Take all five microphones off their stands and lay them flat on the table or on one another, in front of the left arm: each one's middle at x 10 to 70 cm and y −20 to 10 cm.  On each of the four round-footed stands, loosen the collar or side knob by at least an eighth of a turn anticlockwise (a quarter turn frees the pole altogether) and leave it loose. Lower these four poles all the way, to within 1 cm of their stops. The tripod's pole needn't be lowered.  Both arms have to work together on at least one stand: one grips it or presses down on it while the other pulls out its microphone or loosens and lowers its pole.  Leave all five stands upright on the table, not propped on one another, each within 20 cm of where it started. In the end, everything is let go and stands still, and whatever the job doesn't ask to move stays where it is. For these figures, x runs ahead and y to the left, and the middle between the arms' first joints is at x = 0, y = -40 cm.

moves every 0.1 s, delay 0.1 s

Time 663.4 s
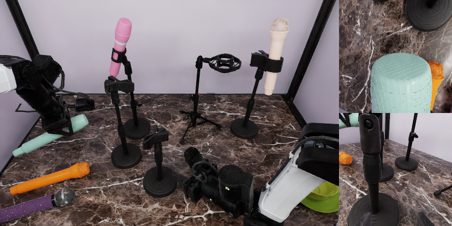C540 R507636362431517570570491571055 L420628386515597519538512408040

R494477528503480510500 L485563496483506510490
R488478522504481509500 L487554494485505508490
R474480523504480508500 L489550492487504506490
R465485520503478506500 L491545491489502504490
R461487522503478506500 L492544490490501503490
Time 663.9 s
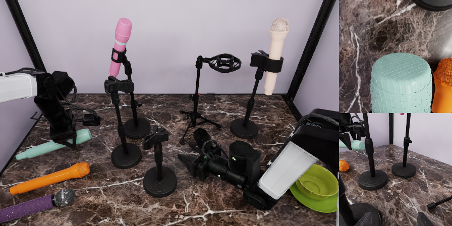C540 R506634374420512559559497580055 L417642388507599510532507405040

R458490520502478504500 L492543489490501503490
R458494517501479503500 L493542487490500502490
R455494512500479503500 L493539486491500502490
R453493507500479503500 L494535485491499501490
R453493505499480503500 L494532483490499501490
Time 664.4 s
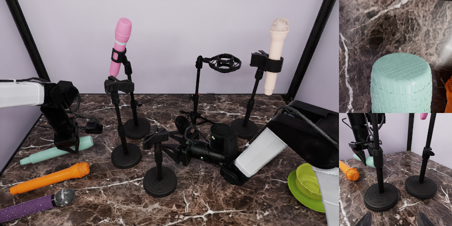C540 R492633383410509543543499590055 L417650389506600508531506405040

R454493503499481503500 L494530483490499501490
R455490501500482504500 L493526482490499501516
R460489499501484504500 L493523481490499501516
R464488497502486504500 L493521481489499501516
R473489493502489503500 L493520481489499501500
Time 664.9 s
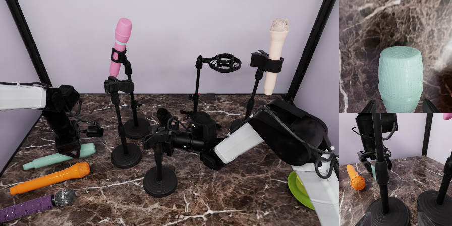C540 R477632389404506526527502596055 L417653389506599508531506405055

R482490491502492502500 L493520478488499501500
R490491491501494502500 L492520476487499502500
R493490494502495502500 L493514476487499501500
R493489495502496502500 L493510476487499501500
R493489495502496503500 L493506476487499501500
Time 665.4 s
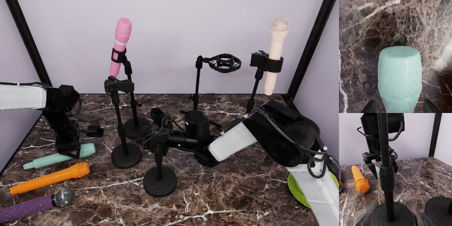C540 R473633388403506522522502597055 L417653388505600507531505405055

R494489496502497503500 L493503478488499501500
R496493496502498502500 L494500480489499501500
R498496497 L495497483490499500500
R499497499 L495495484491498500500
R500497501 L495496485491498500500
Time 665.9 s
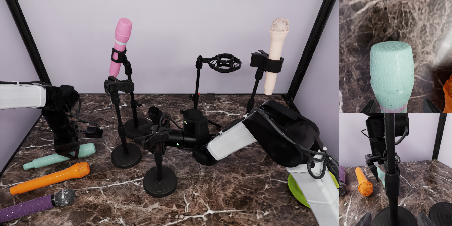C540 R472631387402504519520502598055 L416652387505600504531503405055

R501497501 L495498484491498500500
R501498501 L495499485492498500500
R500498501 L496501485492498500500
L496501486493498500500
L496501486493498500500
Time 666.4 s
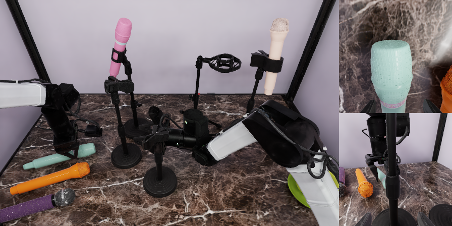C540 R472630387402503519519501598055 L416651386504600503531502405055

L496501486493498500500
L496501488494499500500
L497501491495499499500
L499501494497499499500
L501501497
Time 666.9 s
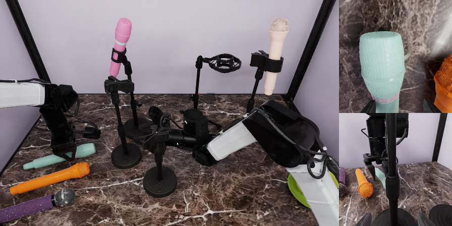C540 R472630387402503519519501598055 L415651383503600498532497405055

L502501499
L502501500
L502501500
L502501500
L502501500
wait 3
L506483503505498496500
L510465506510495493500
L513457505515492490500
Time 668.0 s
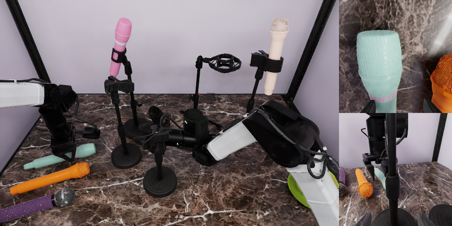C540 R472630387402503519519501598055 L416649383507600499533497406055

L515454505519489489500
L516463501519488488500
L516475497517487487500
L516482499517487486500
L518482503518487486500
